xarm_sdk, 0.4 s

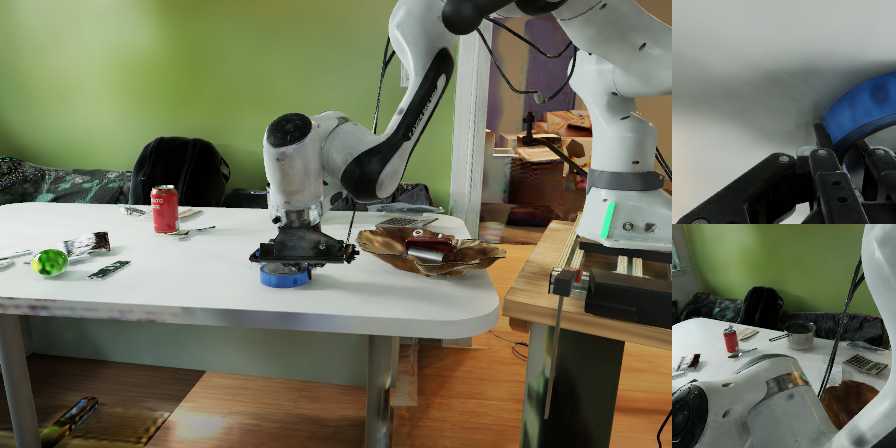R 500 393 16, 26 -46 -85, 88 48 1, 14. Camera -30 1141 352, 51 -83 -25, -85 -52 0
arm.set_servo_cartesian([499.5, 392.8, 15.9, 179.6, 32.0, 118.2])
arm.set_gripper_position(138)

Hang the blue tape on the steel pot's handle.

arm.set_servo_cartesian([497.7, 391.7, 18.4, 179.8, 31.9, 118.2])
arm.set_gripper_position(0)
